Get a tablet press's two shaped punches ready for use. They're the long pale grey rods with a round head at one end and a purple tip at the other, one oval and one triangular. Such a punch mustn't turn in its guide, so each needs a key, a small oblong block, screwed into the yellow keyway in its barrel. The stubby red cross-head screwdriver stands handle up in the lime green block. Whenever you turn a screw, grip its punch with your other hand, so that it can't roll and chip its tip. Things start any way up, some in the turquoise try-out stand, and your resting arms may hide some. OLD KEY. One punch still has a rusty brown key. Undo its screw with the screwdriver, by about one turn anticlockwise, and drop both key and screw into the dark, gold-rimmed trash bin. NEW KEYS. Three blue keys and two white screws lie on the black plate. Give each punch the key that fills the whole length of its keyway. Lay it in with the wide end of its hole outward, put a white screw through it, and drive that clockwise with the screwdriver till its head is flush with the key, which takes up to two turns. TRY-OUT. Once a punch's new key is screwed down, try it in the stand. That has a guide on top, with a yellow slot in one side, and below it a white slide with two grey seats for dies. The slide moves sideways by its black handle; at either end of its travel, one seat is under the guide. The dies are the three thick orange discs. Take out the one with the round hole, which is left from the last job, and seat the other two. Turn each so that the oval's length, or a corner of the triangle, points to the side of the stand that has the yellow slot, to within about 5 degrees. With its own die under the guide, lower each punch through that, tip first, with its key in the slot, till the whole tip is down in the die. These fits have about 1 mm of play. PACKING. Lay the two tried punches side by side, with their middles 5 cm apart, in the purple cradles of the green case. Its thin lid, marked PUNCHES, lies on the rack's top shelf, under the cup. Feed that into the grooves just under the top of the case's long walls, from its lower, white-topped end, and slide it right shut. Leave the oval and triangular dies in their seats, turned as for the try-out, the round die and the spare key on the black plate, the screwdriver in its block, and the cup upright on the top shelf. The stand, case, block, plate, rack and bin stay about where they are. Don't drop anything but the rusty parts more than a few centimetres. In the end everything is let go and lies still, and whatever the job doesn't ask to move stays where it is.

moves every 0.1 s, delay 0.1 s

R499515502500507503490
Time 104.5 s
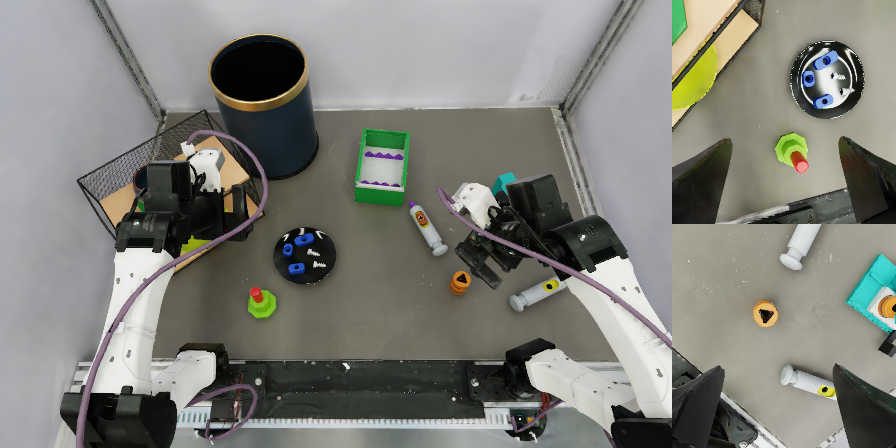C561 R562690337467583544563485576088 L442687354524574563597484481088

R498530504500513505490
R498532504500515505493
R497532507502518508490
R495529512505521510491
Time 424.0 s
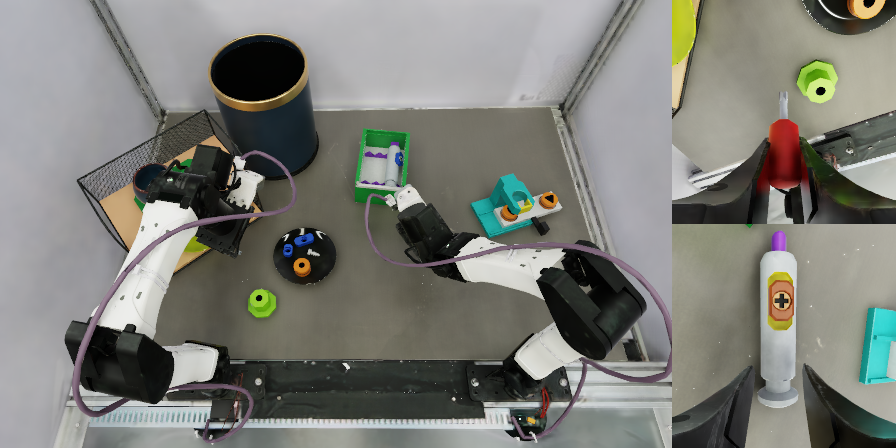C561 R546728368503566575583456535040 L442696344511596524590501457022

R500498501
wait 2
R502504502499500502500
R504510503498500504500
R505514505497500505500
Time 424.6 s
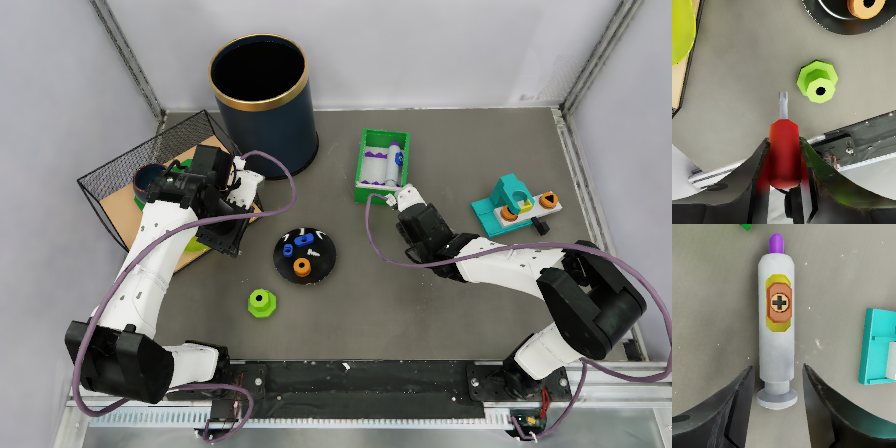C561 R546728368503566575583457535040 L442696344511596524590501457022

R504517505497500506500
R501516505497499505500
R498514503497498504500
R497513502497498504500
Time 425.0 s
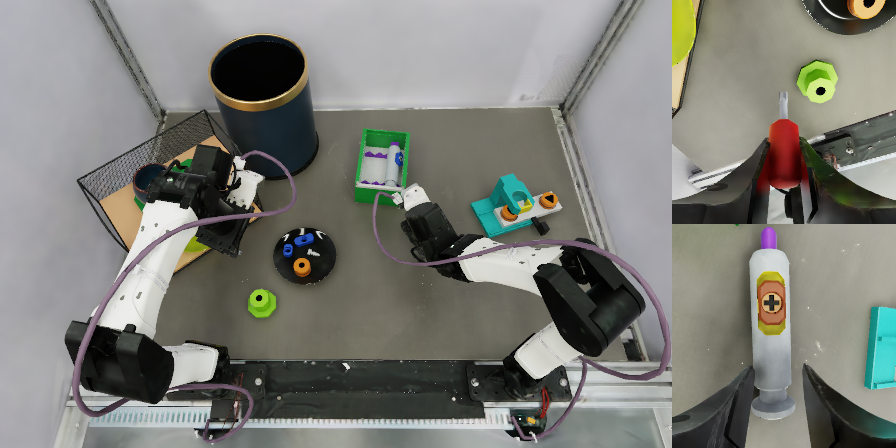C561 R548731370502566575585460534040 L442696344511596524590501457022

R498512503497498504500
R500514503496498504500
R501516502496498504500
R500514501496498503500
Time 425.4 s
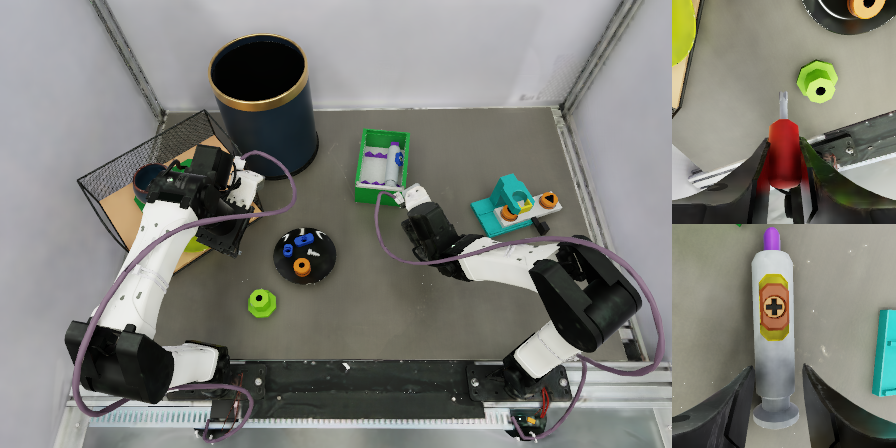C561 R549733371500567574587463534040 L442696344511596524590501457022

R498511500497498503500
R497508500497498502500
R497506500498498502500
R499507500498498501500
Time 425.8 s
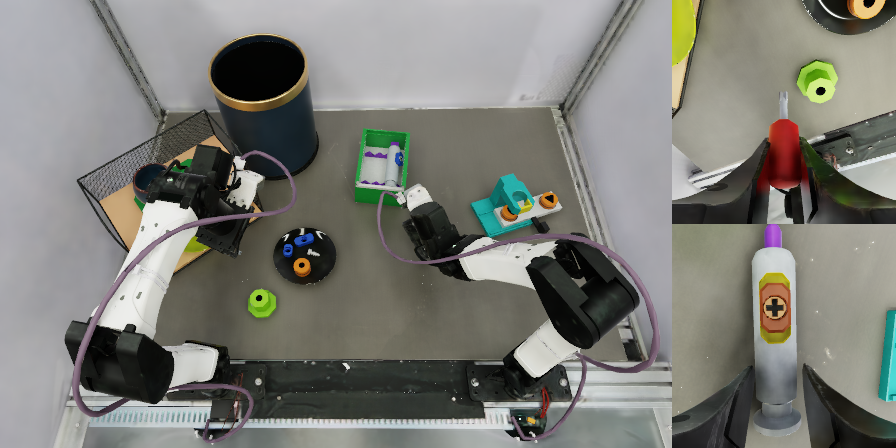C561 R549734371498568574587465534040 L442696344511596524590501457022

R499506500
R500506499
R499504499
R499502499
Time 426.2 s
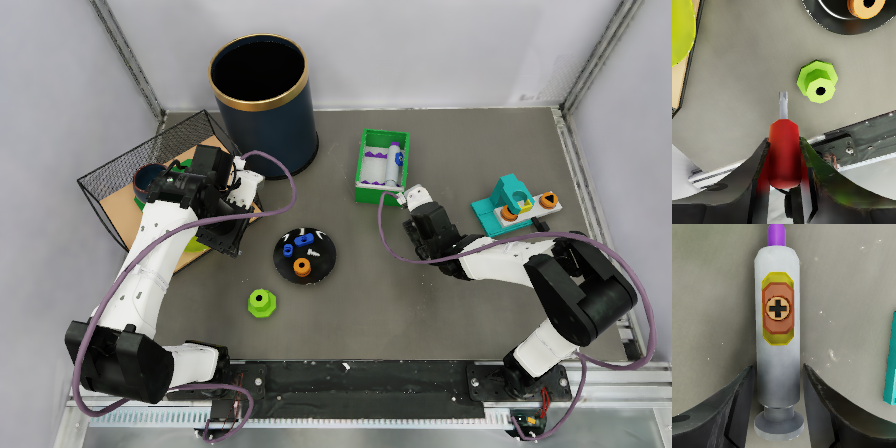C561 R548736371497569573587466536040 L442696344511596524590501457022

hold
hold
R501500500500500499460
R501500500500500499460
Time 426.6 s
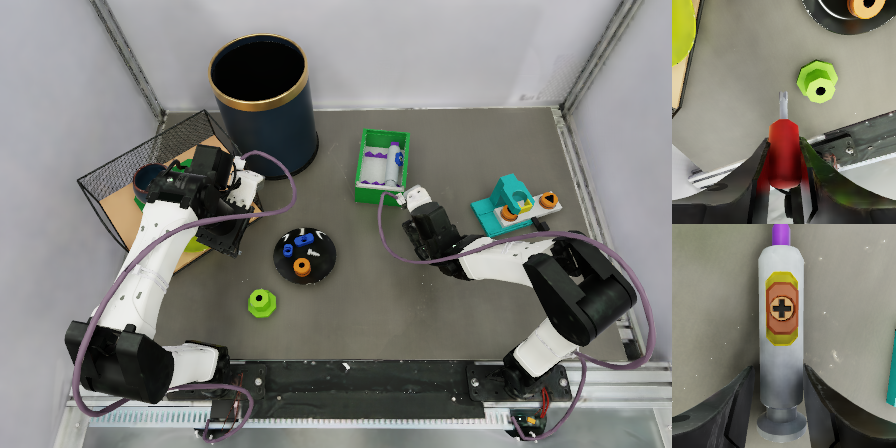C561 R548736371497569573587466536031 L442696344511596524590501457022

R500500500499500499469
R500500500499500500469
R500500500499500500469
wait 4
R500500500496500507490
R500499500494500514490
R500499499491500520490
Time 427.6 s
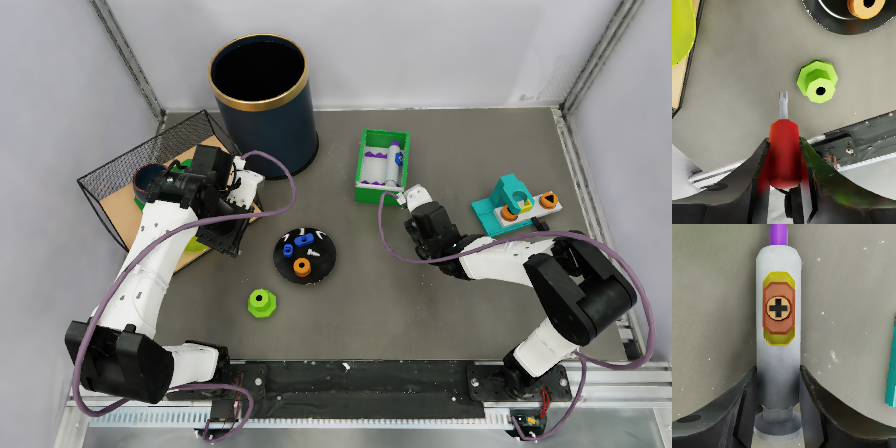C561 R548736371494570572588470537032 L442696344511596524590501457022

R498499497489500524490
R497499496489500525490
R495499495489500526490
R494499494488500526490
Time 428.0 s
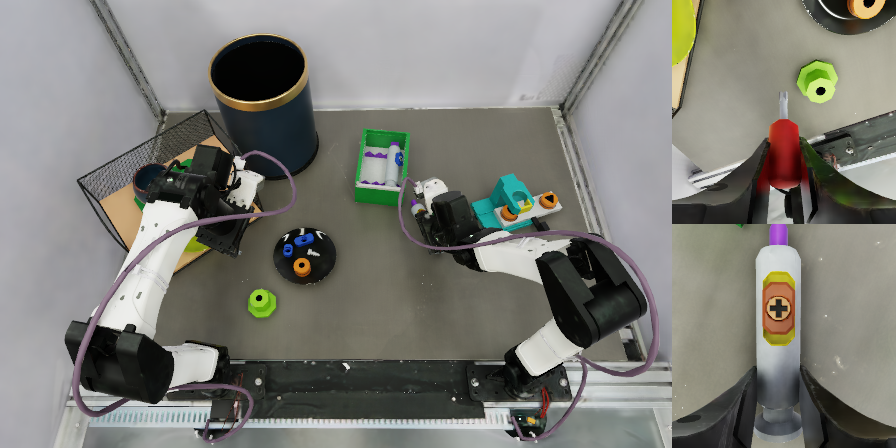C561 R550736372478573565593494537032 L442696344511596524590501457022

R493500494488499527490
R492500493488499527490
R491500493488498527490
R490500493491498520490
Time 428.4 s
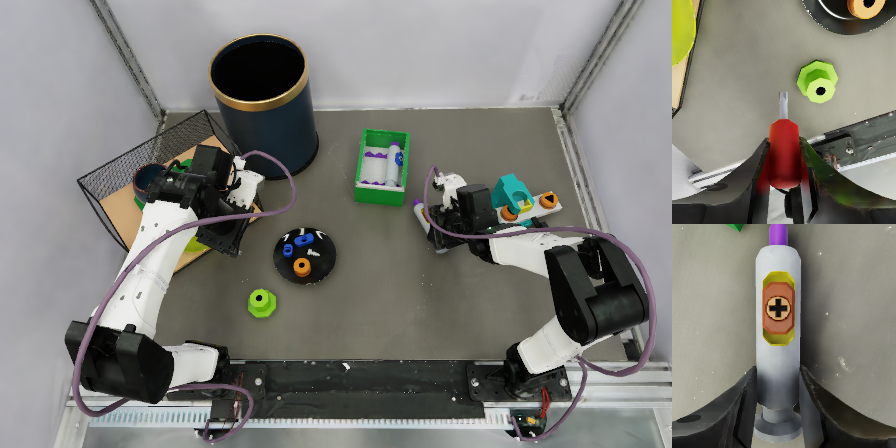C561 R551736372463571559592519535032 L442696344511596524590501457022

R489500493494498514490
R489500493496497508490
R490500494497497505490
R491500495498498504490
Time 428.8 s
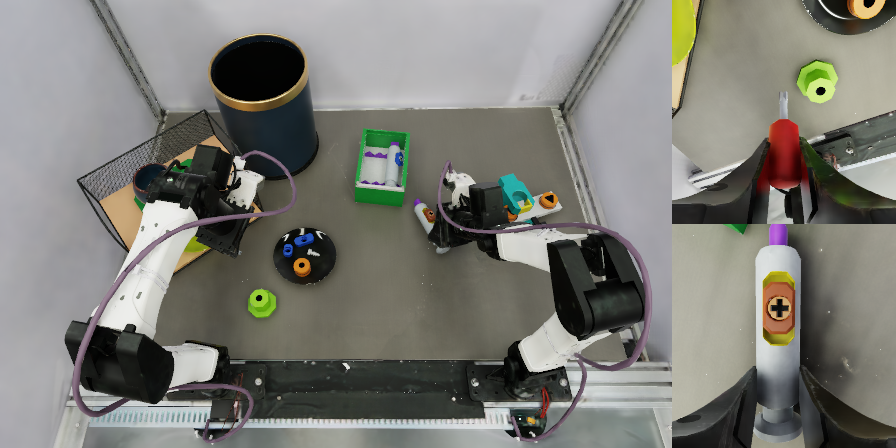C561 R551736372456570557590529534032 L442696344511596524590501457022

R492500495498498503490
R493500496498499503490
R494500496
R496500497
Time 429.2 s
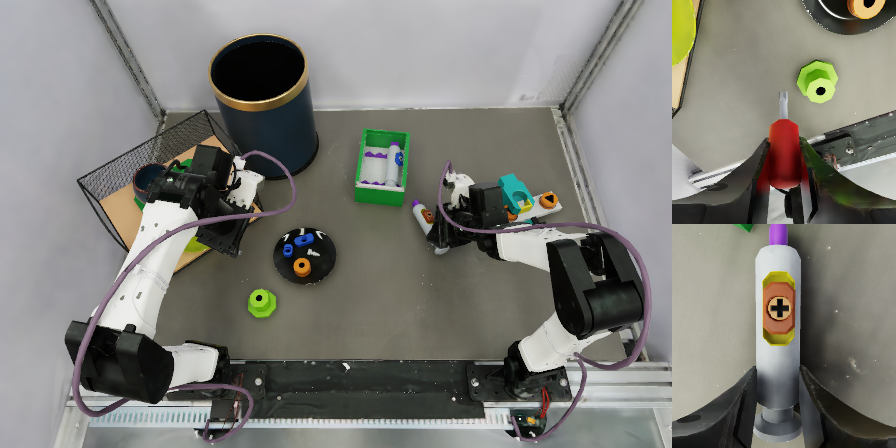C561 R550736372454569555589532533032 L442696344511596524590501457022

R497500498
R498500498
R498500499
hold
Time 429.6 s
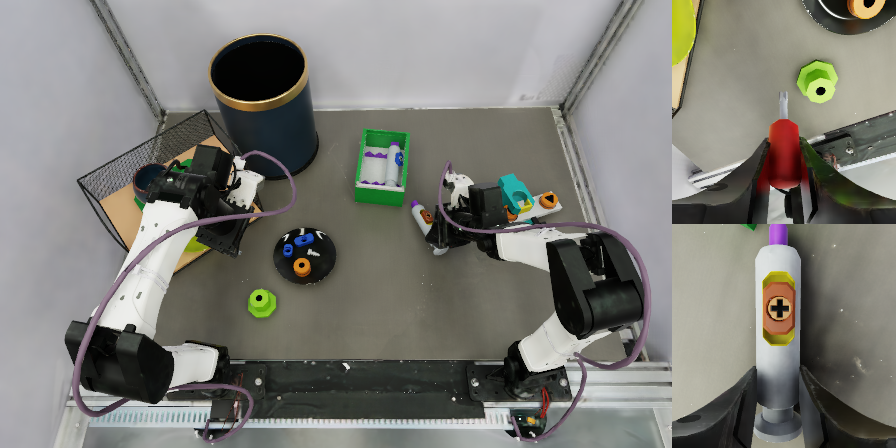C561 R549736371453569555588533534032 L442696344511596524590501457022

hold
hold
hold
R501500500501500499515
R501500500501500499515
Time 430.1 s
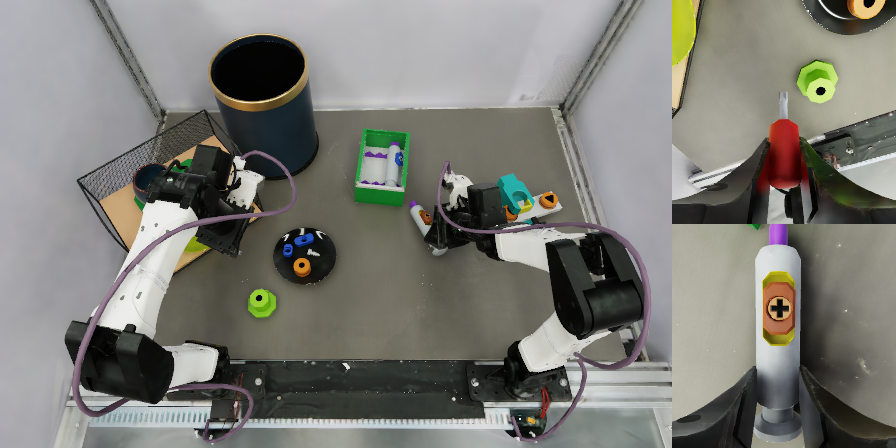C561 R549736371453569555588533534032 L442696344511596524590501457022

R501500500501500499514
R503500501
R504501501
R504501501
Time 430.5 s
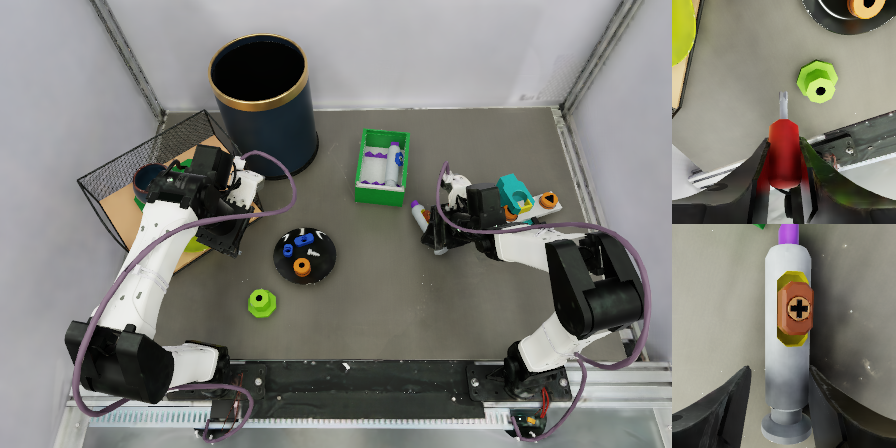C561 R548736371452569554588533535045 L442696344511596524590501457022

R504501501
R504501501
R503501501
R503501501
R503501501
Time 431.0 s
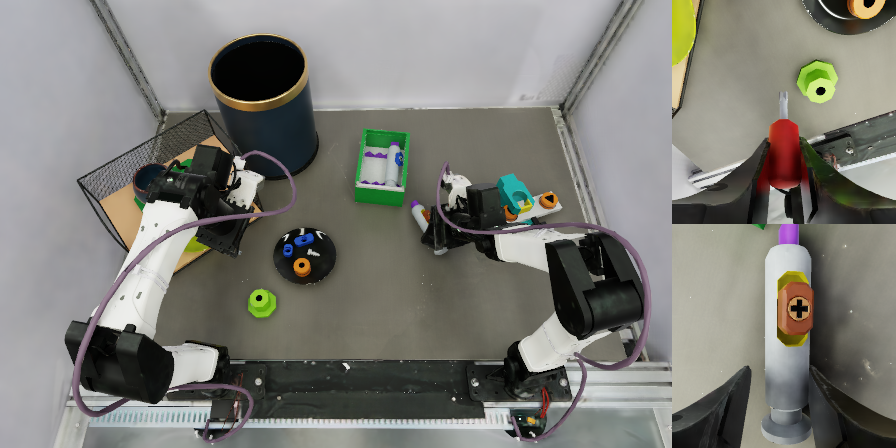C561 R548736371452569555588533535045 L442696344511596524590501457022

R503501501
R503501501
R502501500
R502500500
R501501500502500494500
R502501500504500489500
R502501500506500484500
R500501499506499482500
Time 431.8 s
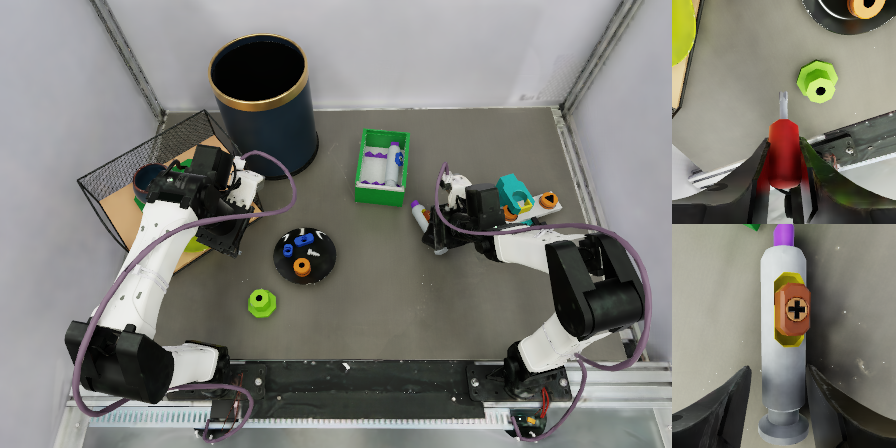C561 R549736371458570557590526535045 L442696344511596524590501457022

R501501499507499481500
R502500500507500481500
R501499500507500481500
R501498500508500481500
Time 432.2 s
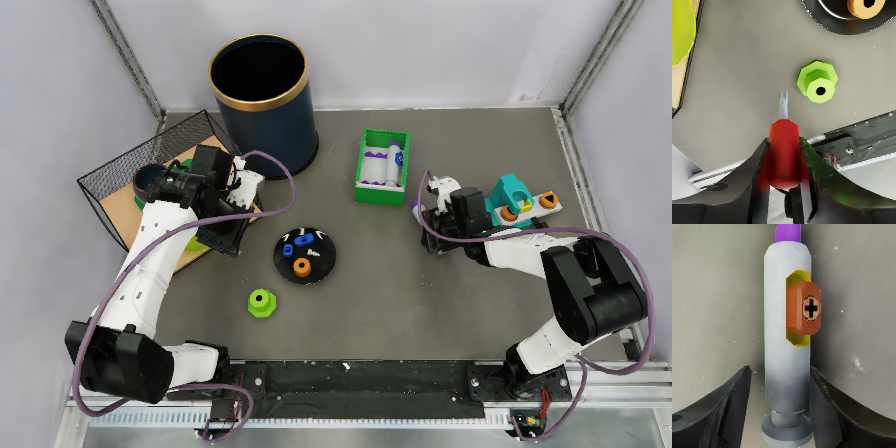C561 R548737371470573561593507537045 L442696344511596524590501457022

R501497501508500481500
R501496502509499481500
R503496504508500484495
R504497504506500486495
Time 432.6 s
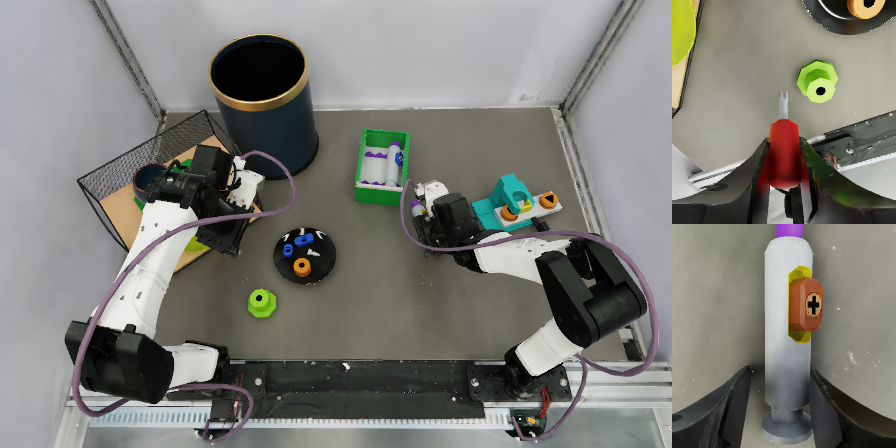C561 R548737370482573566592488538045 L442696344511596524590501457022

R506497505504501491489
R505498505502500495493
R501498504501499497495
R498498503
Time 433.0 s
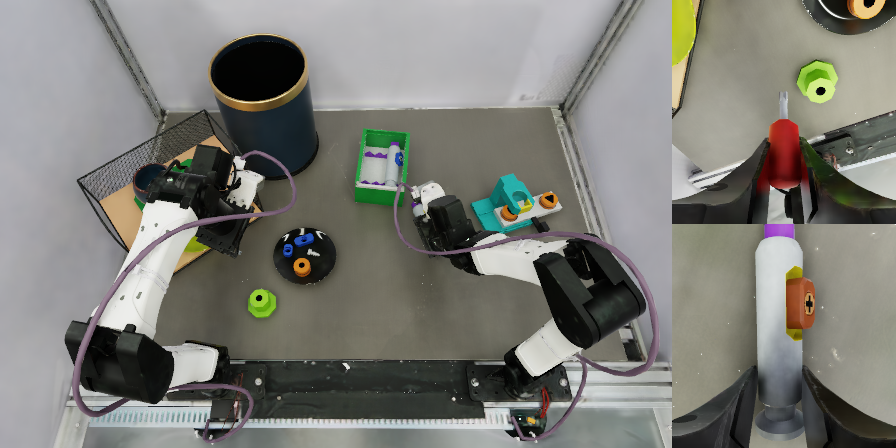C561 R551737371488573568591480537035 L442696344511596524590501457022

R498498503
R497498503
R497498503
R497498503
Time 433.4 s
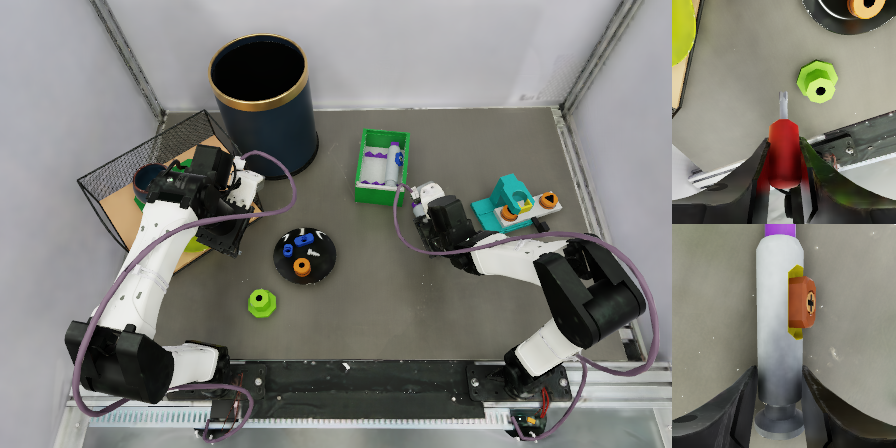C561 R551737371488573568591480537035 L442696344511596524590501457022

R497498503
R497498503
R497498503
R497498503
R497498502
R497498501
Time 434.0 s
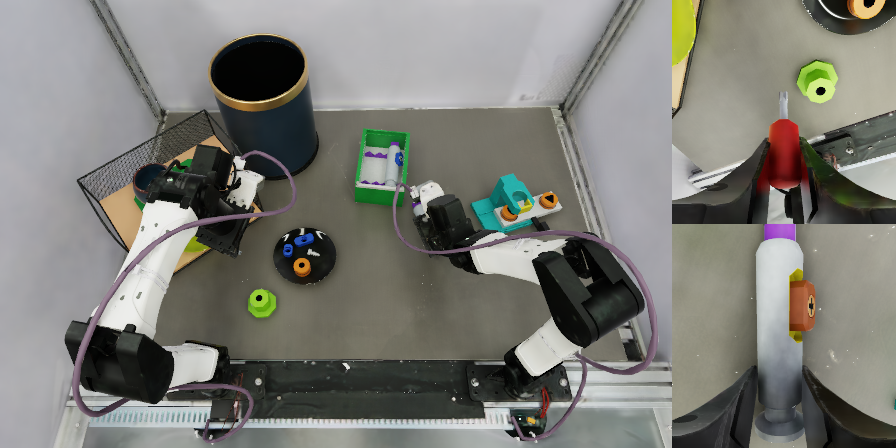C561 R551737371489573568590479537035 L442696344511596524590501457022

R498498500
R498498500
R498498500
R498498500
R498499500
R498498501
R498498501
R499499501
R499499501
R499499501
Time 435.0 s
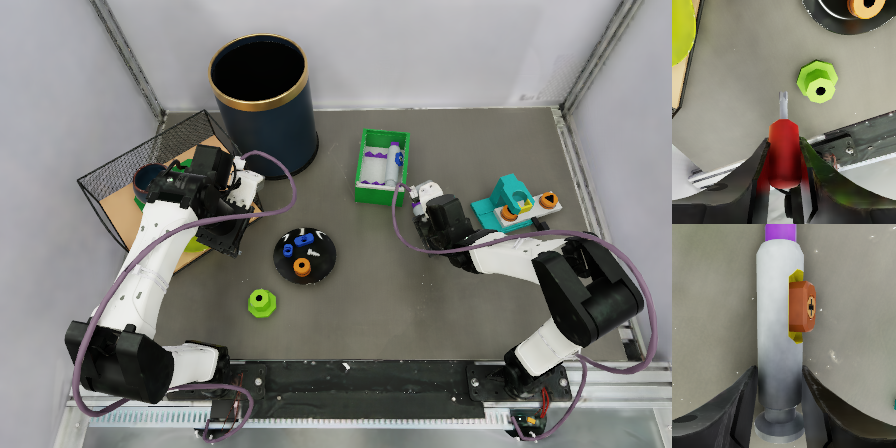C561 R551737371489573568590479537035 L442696344511596524590501457022

hold
R499499501501500501465
R499499501501500501465
R499499501501500501469
R499499500501500501469
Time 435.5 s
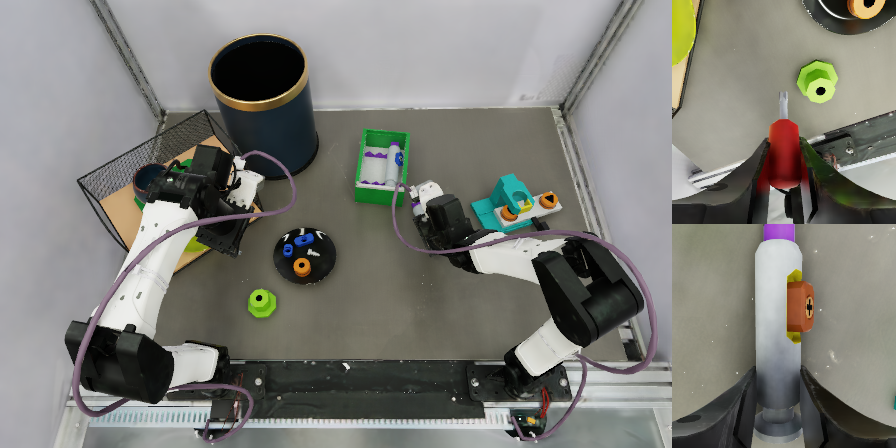C561 R550737371489573568590479538032 L442696344511596524590501457022

R499499501501500501469
hold
hold
hold
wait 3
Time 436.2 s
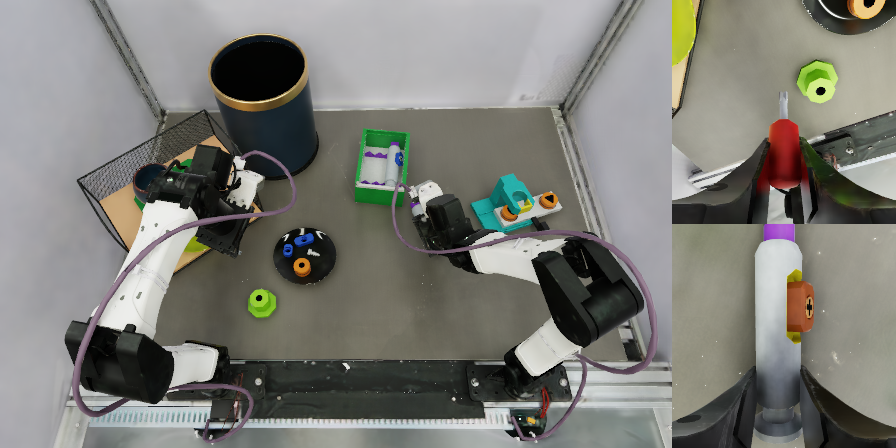C561 R550737371488573568590480538032 L442696344511596524590501457022

hold
hold
hold
R502500499
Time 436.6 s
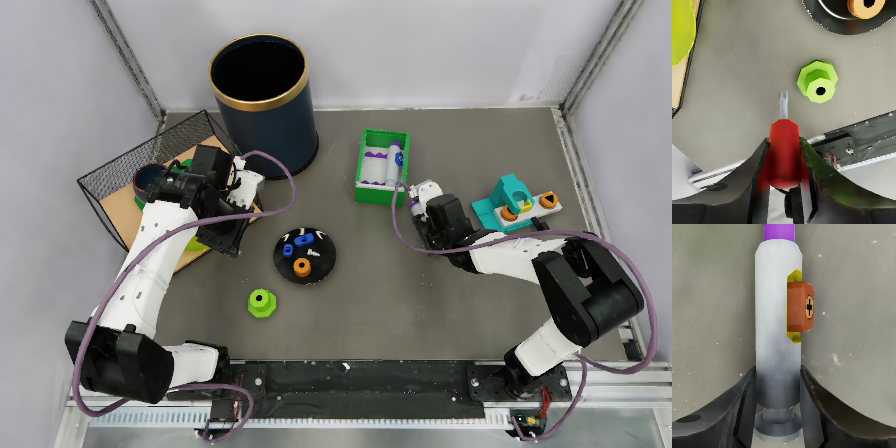C561 R550737372487572568590480538032 L442696344511596524590501457022

R502500499
R502500499
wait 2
R502500500500501499514
hold
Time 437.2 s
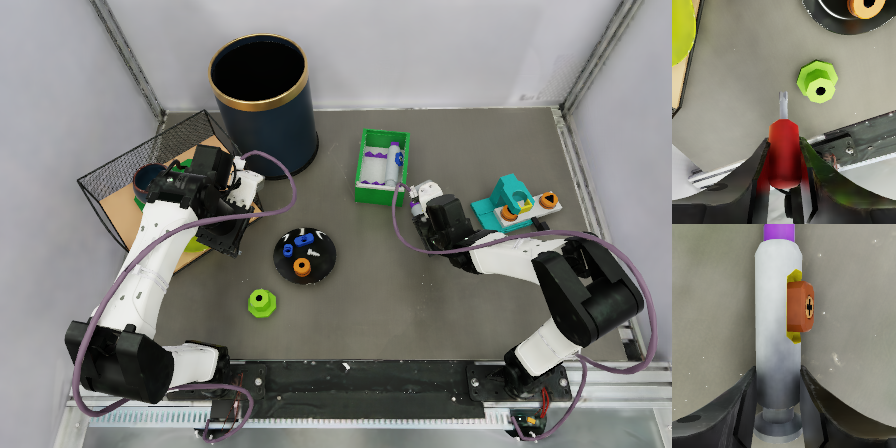C561 R550737372487572568590480538032 L442696344511596524590501457022

hold
R501501498499500500492
R501503497498500499490
R500504496498499500492
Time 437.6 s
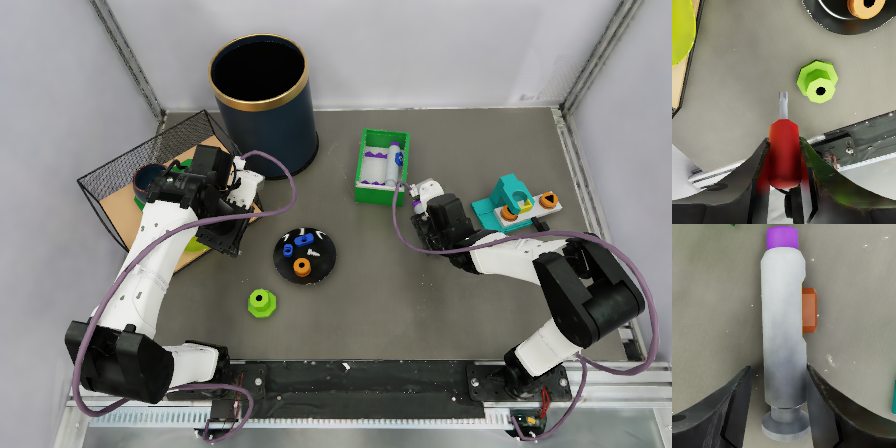C561 R550735373489571570591479536036 L442696344511596524590501457022

R500504496
R500504496
R500504496
R500504496495499506500
R500504496493499512500
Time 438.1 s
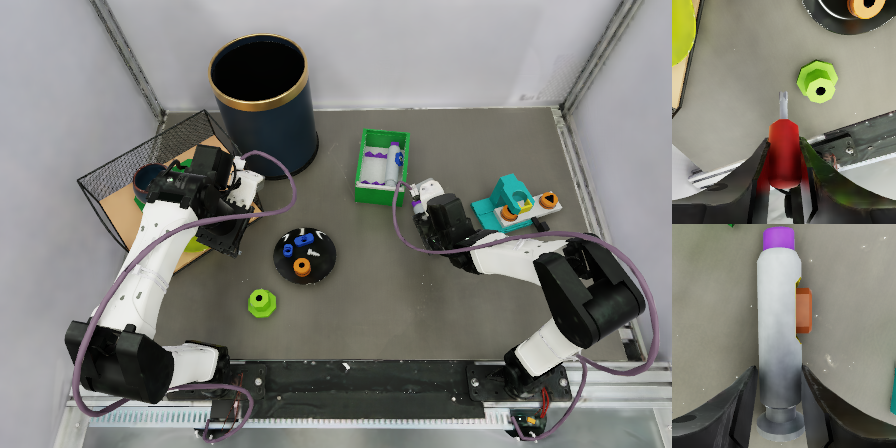C561 R550736372488571570591479537035 L442696344511596524590501457022

R500503496490500518500
R500502497489500521500
R498500497489500523500
R495499497490499524500
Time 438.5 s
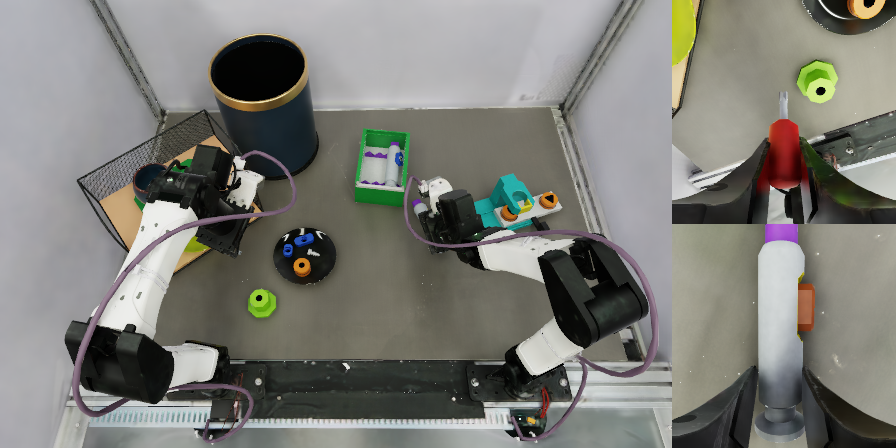C561 R551737372477574564593497537035 L442696344511596524590501457022

R493498497490499525500
R492497497490498525500
R492498497492498519500
R492499497495498513500
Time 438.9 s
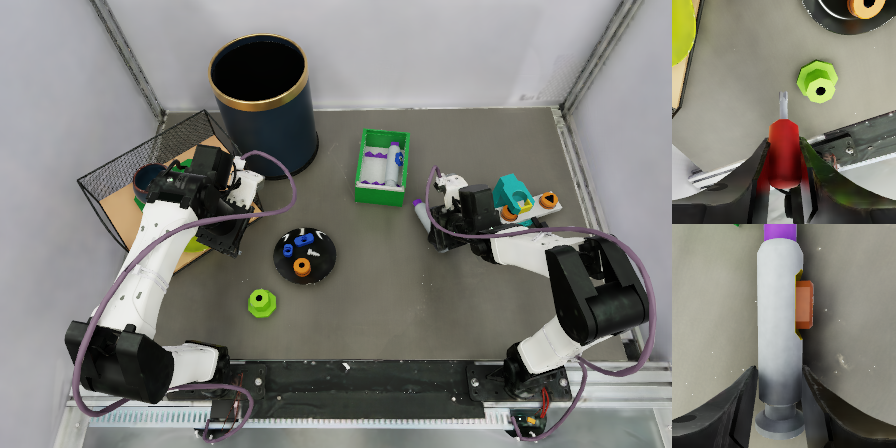C561 R551736372462572559591519536035 L442696344511596524590501457022

R493500498497498507500
R494502499497499504500
R496502500498499503500
R497502500498500502500
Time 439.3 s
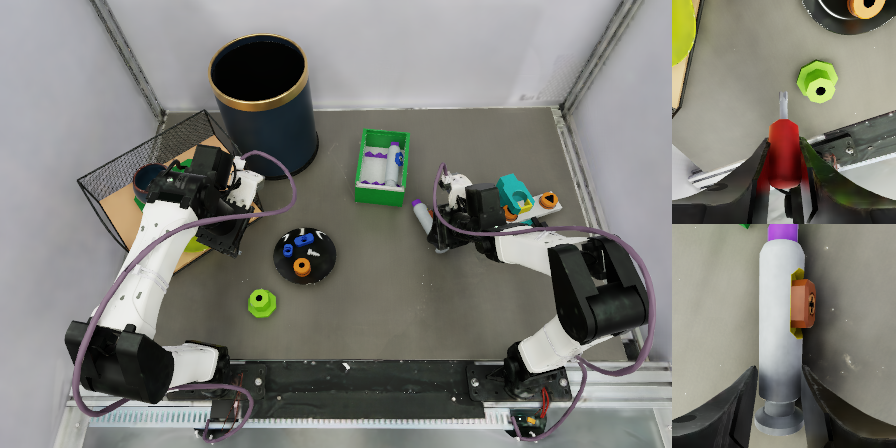C561 R550736371459571557590524536035 L442696344511596524590501457022

R498502501
R499500502
R500499502
R500498503
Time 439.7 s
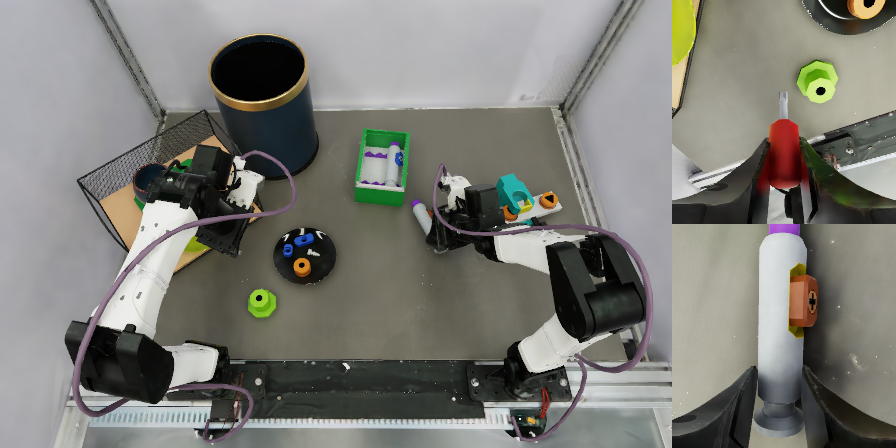C561 R550737371457571556590526536035 L442696344511596524590501457022

R500498503
R500498503
R500498503
R501498503
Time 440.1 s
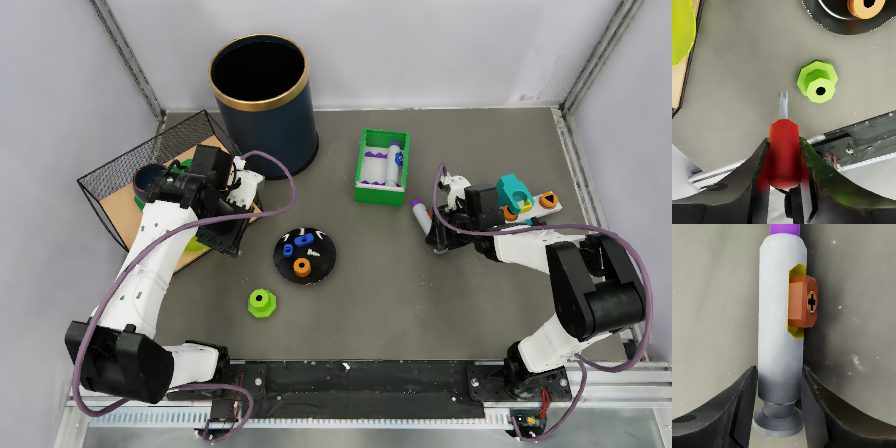C561 R550736371457571555590526536035 L442696344511596524590501457022

R501498502
R501498502
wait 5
R500500500499500502500
R500500500499500505500
R499501499498500507500
R497502499497500508500
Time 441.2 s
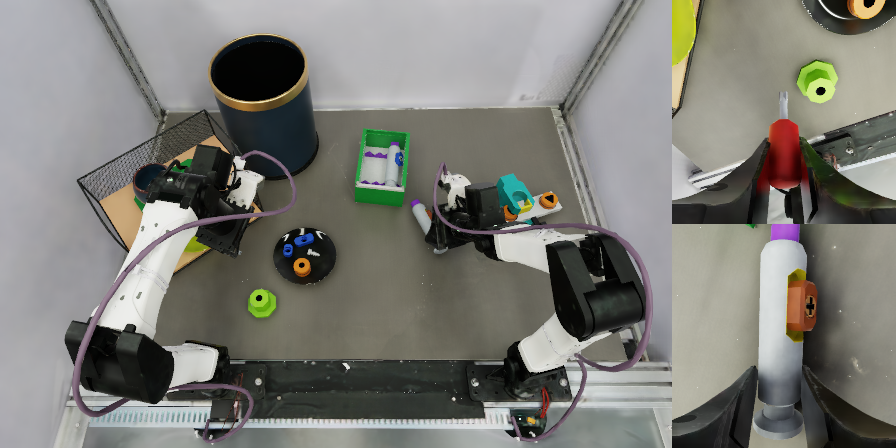C561 R550736371456570555589528536035 L442696344511596524590501457022

R496502498498499507500
R495502498499499505500
R495500499500499504500
R496501499500499503500
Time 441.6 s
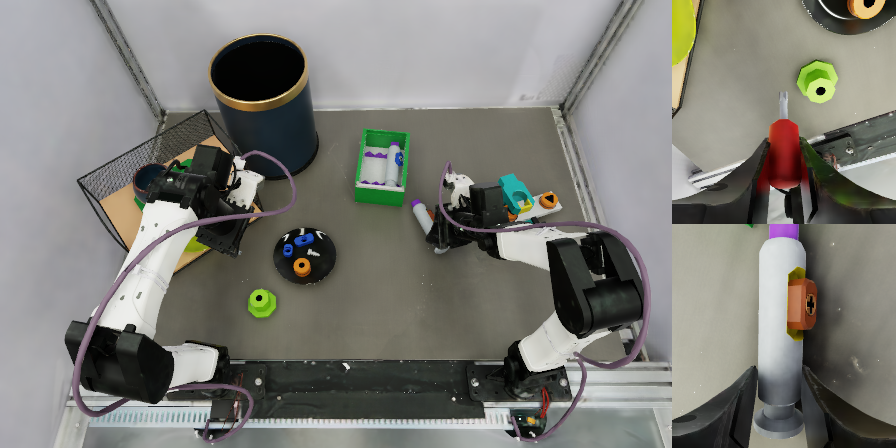C561 R550736371453570554588532535035 L442696344511596524590501457022

R497501499
R497502499
R499502499
R500502498
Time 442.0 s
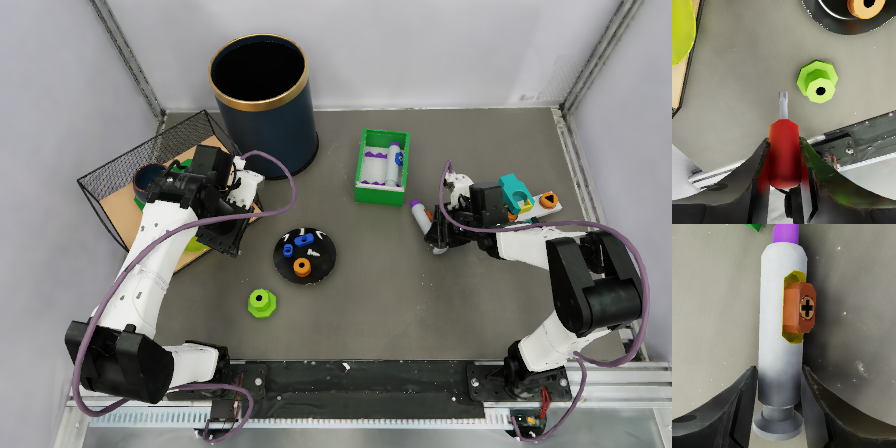C561 R549736372451568554587534536035 L442696344511596524590501457022

R501502498
R501502497
R502503497
R502503497
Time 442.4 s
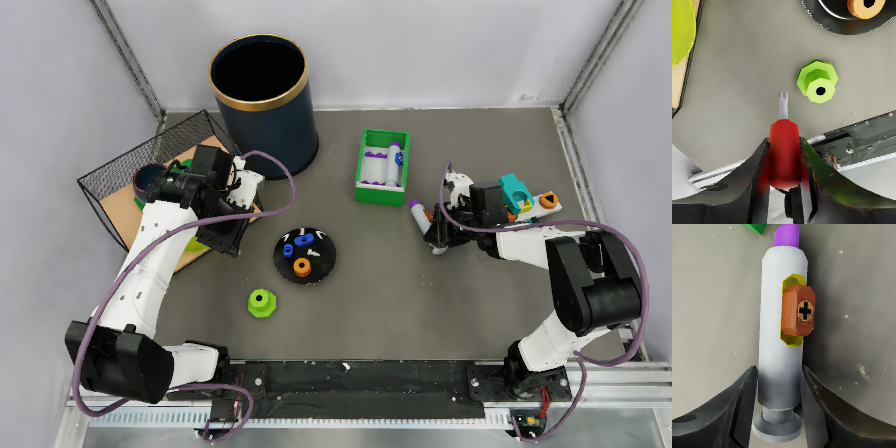C561 R548736372451568554587534536035 L442696344511596524590501457022

R502503497
R501502497
R501501498
R501501498
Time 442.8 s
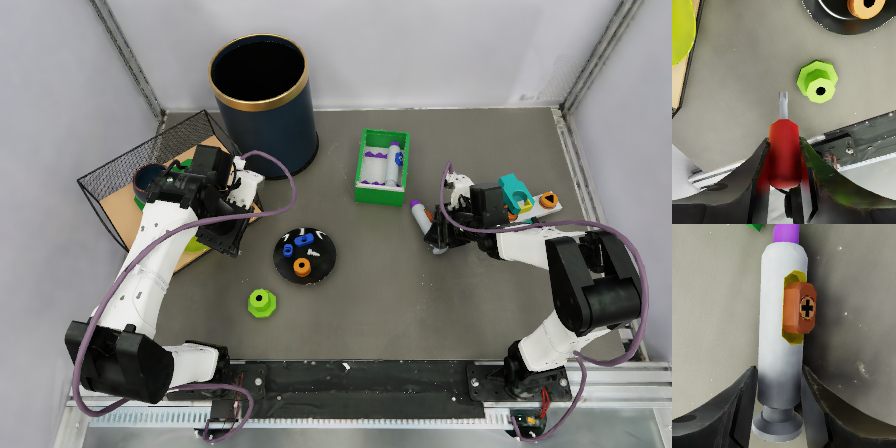C561 R549736371451568554587534536035 L442696344511596524590501457022

R501501499499500499465
R501501498499500499465
R500501499499500499468
R501501499499500499468
